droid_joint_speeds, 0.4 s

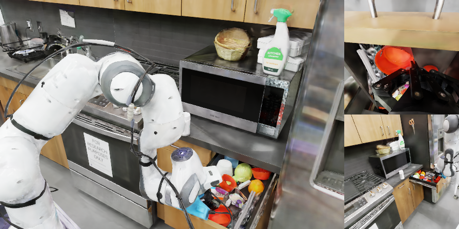R joints -29 44 -9 -128 -43 199 4, 500 -272 -88, 36 -13 -92, -7 98 -17, 3. Camera -156 -636 736, 67 56 -48, 64 -77 0

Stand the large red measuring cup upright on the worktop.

[-0.81, -0.55, 0.95, -0.14, -0.02, -0.64, -0.15, 1.00]
